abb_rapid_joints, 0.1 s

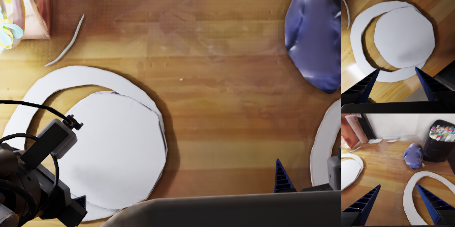R joints 47 -22 14 -142 -7 29 -88, 245 -218 107, 81 13 -57, 17 -99 1, 103. L joints 7 35 -16 -135 30 86 98, 242 186 51, 26 -23 -94, -67 -74 0, 103. Camera 135 8 876, 24 -1 -97, -6 -100 0
T_ROB_R: MoveAbsJ [47.4,-21.7,13.9,-142.3,-6.7,29.4,-88.0], vmax, fine, tool0;
T_ROB_R: g_MoveTo 103.4;
T_ROB_L: MoveAbsJ [7.1,35.2,-15.6,-135.1,30.5,86.5,97.9], vmax, fine, tool0;
T_ROB_L: g_MoveTo 103.4;

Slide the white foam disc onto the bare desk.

T_ROB_L: MoveAbsJ [5.4,35.3,-17.5,-134.8,30.1,89.0,98.0], vmax, fine, tool0;
